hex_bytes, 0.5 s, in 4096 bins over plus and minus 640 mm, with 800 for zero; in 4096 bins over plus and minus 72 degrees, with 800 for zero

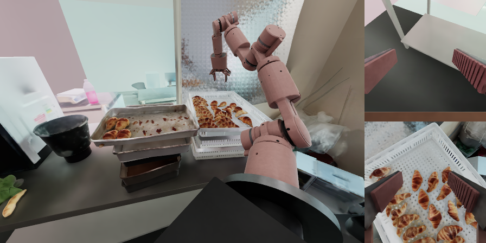R 262 166 878, 32 81 49, 85 -1 -53, 69. L -731 739 34, -54 68 50, 69 1 72, 81. Base. Head -44 29. Camera 567, 0 49 87, 100 0 0

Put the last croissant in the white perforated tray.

8058087F77FD80580222C800800800800800800007800800800800800
